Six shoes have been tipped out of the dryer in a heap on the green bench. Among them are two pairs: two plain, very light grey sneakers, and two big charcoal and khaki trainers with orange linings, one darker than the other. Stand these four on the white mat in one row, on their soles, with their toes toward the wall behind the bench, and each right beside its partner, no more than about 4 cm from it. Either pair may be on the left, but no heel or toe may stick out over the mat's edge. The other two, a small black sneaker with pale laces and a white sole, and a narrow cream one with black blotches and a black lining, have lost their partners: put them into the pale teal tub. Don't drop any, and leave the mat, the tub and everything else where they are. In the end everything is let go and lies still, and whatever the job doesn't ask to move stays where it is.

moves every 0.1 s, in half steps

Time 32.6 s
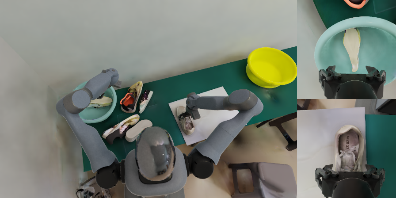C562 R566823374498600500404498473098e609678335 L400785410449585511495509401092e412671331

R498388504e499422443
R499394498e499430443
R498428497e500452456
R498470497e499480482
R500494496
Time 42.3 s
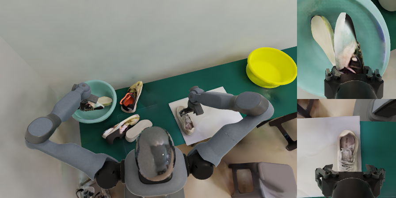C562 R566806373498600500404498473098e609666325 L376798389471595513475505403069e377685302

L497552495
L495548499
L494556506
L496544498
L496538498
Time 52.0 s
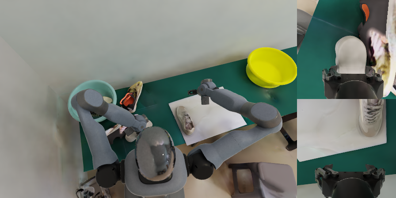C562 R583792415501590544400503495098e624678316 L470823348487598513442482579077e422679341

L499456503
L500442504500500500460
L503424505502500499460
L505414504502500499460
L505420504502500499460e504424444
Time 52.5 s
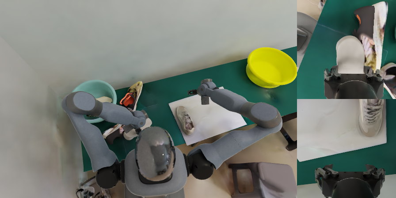C562 R583792415501590544400503495098e624678316 L470806348487598512441483579073e418667332

L503428505e513428443
L499456505
L500484504
hold
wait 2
L521508497498498492490e500508507
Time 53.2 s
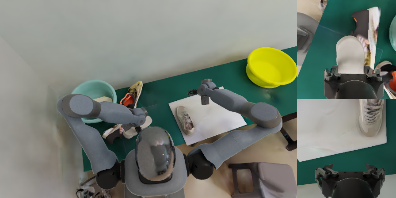C562 R583792415501590544400503495098e624678316 L470800348488599512441483579073e419661327

L573532489488486472490e490536527
L637554489478472448490e477574551
L688558500471458427490e466608564
L709544523469448416490e462632562
L698526560472444414490e462646553
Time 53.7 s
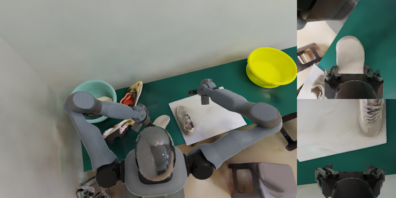C562 R583792415501590544400503495098e624678316 L512810348544590496425539554073e413682338

L661514588478444420490e464648538
L612510603484446433490e468634521
L563512595490456452490e476606510
L529510564497472472490e485566502
L510502529500488488490e493528500
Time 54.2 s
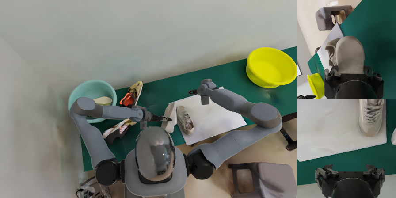C562 R583792415501590544400503495098e624678316 L533813367578562510438575523073e407708342

L504498507
L503496505
L500498504
L500498504
L502498503
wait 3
L495518503501498497490e497516499
L487556501506496494490e495548499
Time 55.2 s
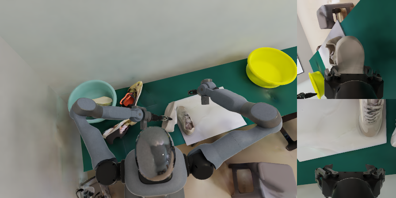C562 R583792415501590544400503495098e624678316 L534814368579559513439576524073e406710342

L481570495509496495490e492556498
L485544490e496532498
L498510497
hold
hold
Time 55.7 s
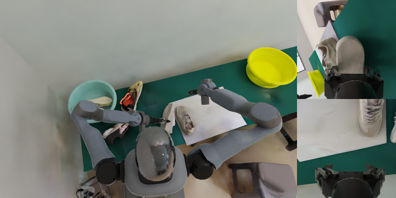C562 R583792415501590544400503495098e624678316 L531822367580558516440576525073e405717342

hold
hold
L502500499500500500522
L500500500500500500522
L499500498500500500519
L499502498498500501506
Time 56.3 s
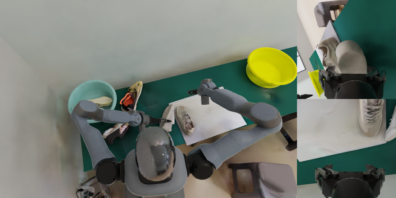C562 R583792415501590544400503495098e624678316 L532822367580558516440576525093e405717342

hold
hold
hold
L482498497
L466496494
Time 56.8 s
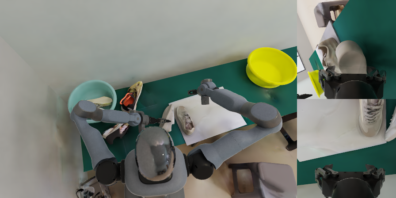C562 R583792415501590544400503495098e624678316 L530821367580558516440576525093e404716341

L452494489
L447492485
L452474486
L460458487
L471430490
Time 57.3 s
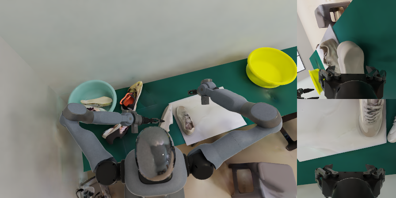C562 R583792415501590544400503495098e624678316 L518814365580558516440576525093e394709334

L476414491
L486410492
L490418492
L496454493
L498484497
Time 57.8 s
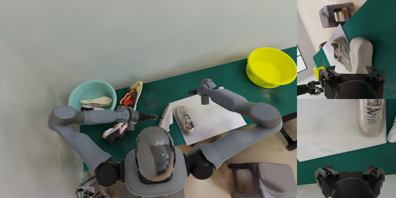C562 R583792415501590544400503495098e624678316 L515797365580558516440576525093e388698325

L500502496
hold
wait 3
L489498509503500501500e494498494
L461490540513496502500e482492478
L422476584525492504500e466482455
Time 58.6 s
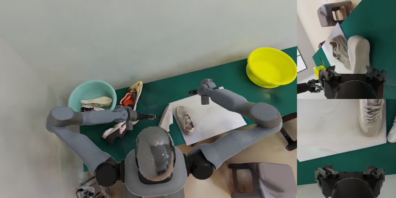C562 R583792415501590544400503495098e624678316 L509796369579558520439574529093e385697321

L379464618535488507500e456476433
L342452633539486512500e449476414
L313440632544486516500e444480398
L292434620545484517500e445492388
L282436599543484518500e449504382
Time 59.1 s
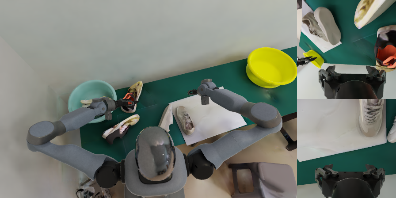C562 R583792415501590544400503495098e624678316 L466783398569554548427551546093e372694298

L282446571537484520500e457520384
L291456547530484519500e464532389
L312470528526486517500e473540400
L338484512521488516500e481546416
L370496500514490512500e488544433
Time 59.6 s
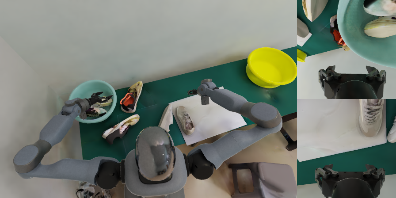C562 R583792415501590544400503495098e624678316 L419776406554551568416527547093e365702273

L406500498510492508500e493536453
L445502498505496504500e496522474
L477500500e498510489
L493498500
hold
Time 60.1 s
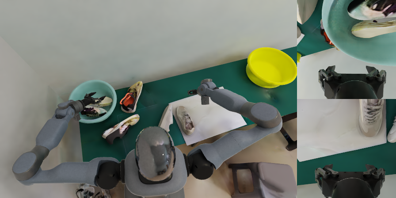C562 R583792415501590544400503495098e624678316 L410777405551550570414523545093e364707268

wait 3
R494500501501500502500e502502499
R474500504501502506500e497500506
R447500506501504513500e490498515
R421500507501504518500e483496526
R397500510502506522500e476498535
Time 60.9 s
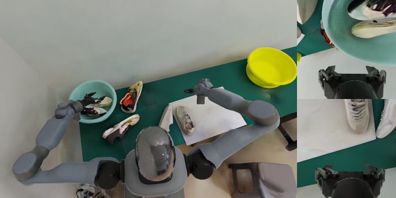C562 R571791416493589545400493499098e621678320 L410777405551550570414523545093e364707267

R373502505497508527500e471500545
R357506501495510531500e465502551
R345508497494512534500e459506557
R336512486491514536500e456512559
R328514472486516536500e453520562
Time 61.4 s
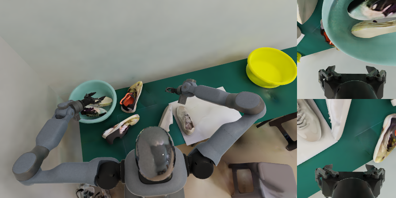C562 R533793416472586542408464513098e611680333 L410777405551550570414523545093e364707267

R327518458482520536500e449526563
R327522444476522535500e444532563
R333526429472522531500e442540562
R341528420470524527500e442546560
R353530405466524525500e442550555
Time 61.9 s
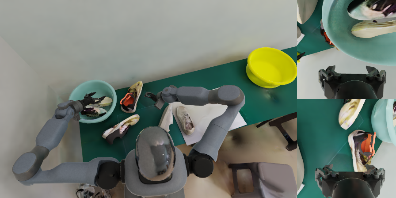C562 R491798400456584530428447544098e597689349 L410777405551550570414523545093e364707267

R365530394461522521500e442552548
R381526389461520516500e446554542
R393522386463518512500e448554538
R409518386463516508500e453552530
R425512389464512505500e457550525
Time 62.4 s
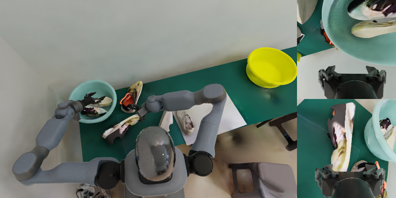C562 R464804372450586509444459572098e584701358 L410777405551550570414523545093e364707267

R439508401469510502500e463544520
R454506418475508501500e469536514
R467502436482506501500e477526509
R483500464488504500500e489516504
R493498483e497506502
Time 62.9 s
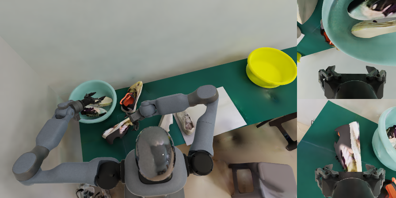C562 R455805356450586497449473582098e578709361 L410777405551550570414523545093e364707267

hold
hold
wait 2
R496512500
R489522502
R488528503e469492507
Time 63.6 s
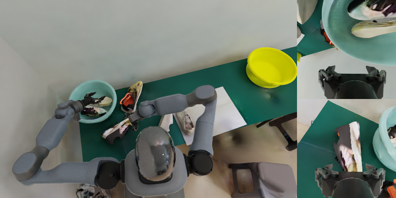C562 R453808355449586497449473582098e576710362 L410777405551550570414523545093e364707267

R489526502501500497500e466482506
R491524505502500496505
R489524504501500497505
R489530504
R488530503
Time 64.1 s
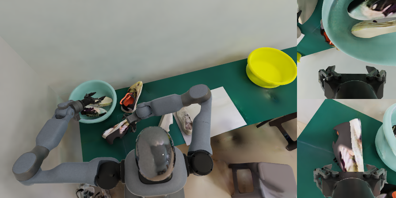C562 R450814356451587497448474582102e569710363 L410777405551550570414523545093e364707267

R490524503e474494504
R489524502e474492504
R490524506
R489526502
R491524501
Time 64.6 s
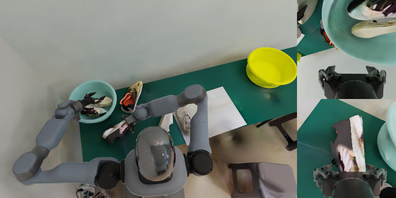C562 R447819356451587497448474582102e564711364 L410777405551550570414523545093e364707267

R494518501
R494516501
R494516501
R493516500
R494516501
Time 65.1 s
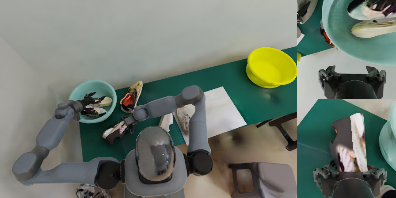C562 R445823356451587497448474582102e561714364 L410777405551550570414523545093e364707267

R494514501
R497512502
R497510502
R498510501
R497510499
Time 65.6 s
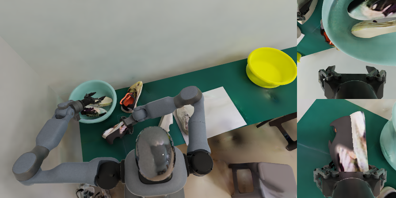C562 R444825356451587497448474582102e560716364 L410777405551550570414523545093e364707267

R496510500
R497508502
R499506503500500500460
R501504502500500500460
R502502499500500500460
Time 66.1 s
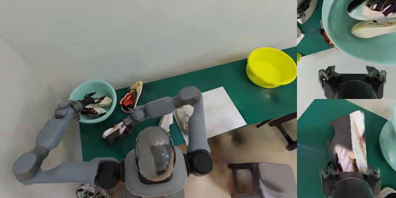C562 R443826356451587497449474582082e559716364 L410777405551550570414523545093e364707267

R502506496499500498460
R502506496499500498460
R502506496499500498460
R503494498
R505482497
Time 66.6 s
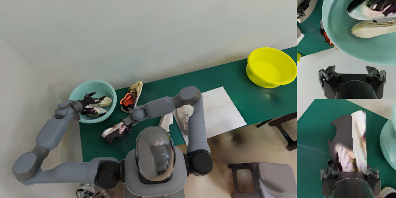C562 R444825356452588497449475582078e559716365 L410777405551550570414523545093e364707267

R501484497500500500460
R497490499501500502460
R497494502501500502460
R497494502501500502460
R497496502
R497496502
R499496503
hold
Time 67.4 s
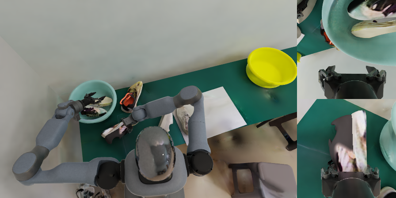C562 R444824355452588497449475582077e560713364 L410777405551550570414523545093e364707267

hold
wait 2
R495436508e512464497
R497316506e535398489
R494280501e543380482
R494370497e524432486
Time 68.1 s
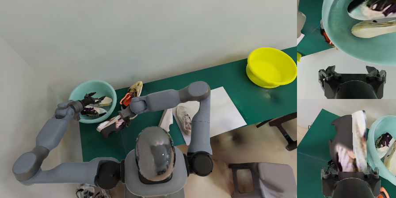C562 R442794357451587497449474582077e565699362 L410777405551550570414523545093e364707267

R507478489
R509510495
R504506500
R505506501
R505506501
R503504501
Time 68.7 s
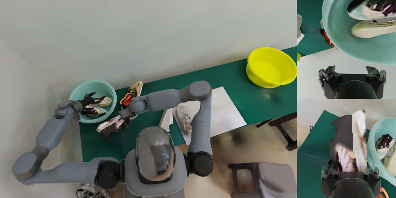C562 R443793356451587497448474582077e565697362 L410777405551550570414523545093e364707267

hold
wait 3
R504500502502498499490e499494498
R515498505504490495490e500478496
R530494515508480493490e501456490
R551490528513472487490e503436482
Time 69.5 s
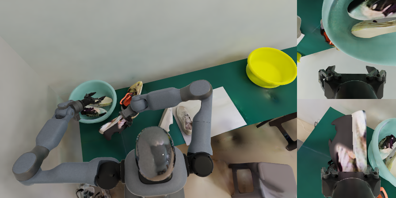C562 R448793357456590495439475575077e566691360 L410777405551550570414523545093e364707267

R581488543517464478490e505420474
R611482558519460470490e506408464
R643472576522458462490e507402454
R678458592524458451490e510398446
R703436608526462443490e509400437
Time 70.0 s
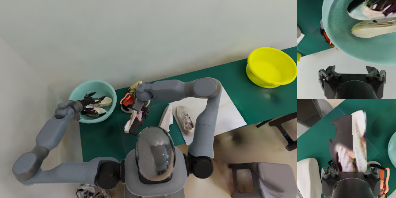C562 R485787372492600500409492541077e567669350 L410777405551550570414523545093e364707267

R722410615525468436490e510406431
R729382616525476432490e510414427
R721360606526482434490e509424429
R697348590522488438490e510436431
R668354568518494448490e508450442
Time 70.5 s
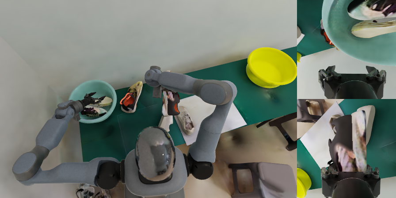C562 R539755397546586521412540526077e569650334 L410777405551550570414523545093e364707267

R624380548513496460490e506464455
R573424524509498476490e504478472
R529470510504500491490e502492487
R508492502
R504496500
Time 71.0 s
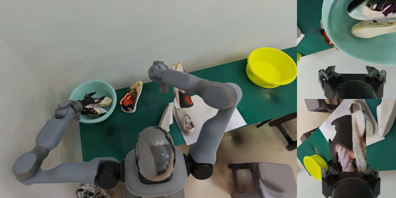C562 R552743402557578526418551527077e570646328 L410777405551550570414523545093e364707267

R505496501
R505496501
R504496502
R503496501
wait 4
R510512506499502498490e500506507
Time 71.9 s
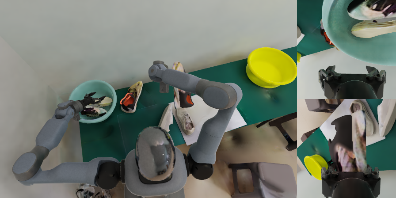C562 R553742402558577526419552527077e570647330 L410777405551550570414523545093e364707267

R539544519493504492490e499524531
R579590532485506486490e501550560
R620632534477506481490e504576581
R653660523469508474490e507600591
R679676504465508468490e507620594
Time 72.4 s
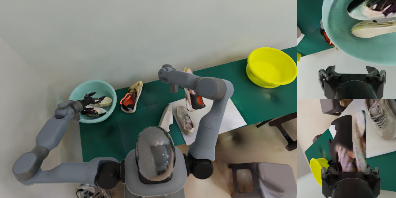C562 R580770409572569511431570519077e570663345 L410777405551550570414523545093e364707267

R694678483461504462490e507634586
R699662459459500462490e511638573
R685638447460498463490e511634554
R659606443464496466490e509620539
R622576451472496472490e505596525
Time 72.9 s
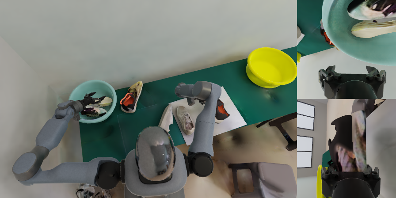C562 R625804399590543494457590491077e572693360 L410777405551550570414523545093e364707267

R574542468483498482490e503558512
R528516488494500494490e502524503
R504504500
hold
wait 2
R499522503500500500490e498522504
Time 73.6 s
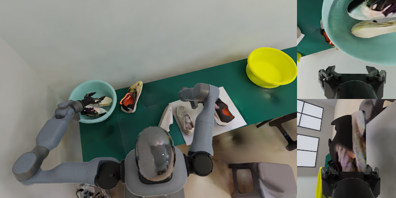C562 R631808396592538492461591486077e573700361 L410777405551550570414523545093e364707267

R499562503499498498490e492562510
R499576498e490576511
R497546495e494546506
R499510503
R498500504
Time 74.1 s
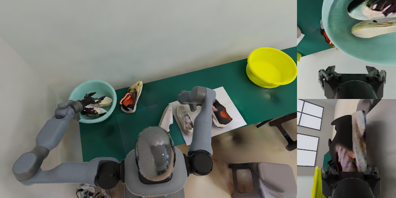C562 R631818396592537493462591485077e572710363 L410777405551550570414523545093e364707267

hold
hold
hold
R498500501499500498522
R498500501499500498522
R500500500500500500518
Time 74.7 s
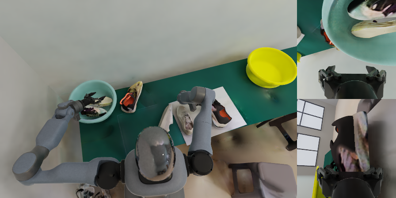C562 R631818397593536493463592485095e572710363 L410777405551550570414523545093e364707267

R501502497500500500506
hold
hold
hold
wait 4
R483494503e488494503
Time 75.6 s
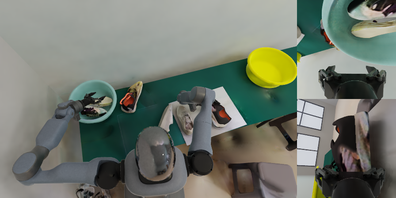C562 R631818396593537492463592485098e570710363 L410777405551550570414523545093e364707267

R438478513e455482506
R387456525501500502500e416464508
R352438529e388450503
R354432521e385450494
R376442511e401460489
